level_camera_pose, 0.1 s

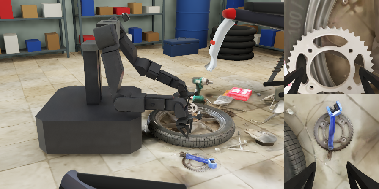R 252 736 1395, 29 95 -12, -41 1 -91, 54. L 340 810 1983, 32 95 7, -24 15 -96, 99. Base. Camera 908, 0 34 94, 100 0 0
R563684599529595488459501409054 L585702746532595507476515404099 B500500500

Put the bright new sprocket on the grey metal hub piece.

R563684599529595488459501409055 L585703746532594507476515404100
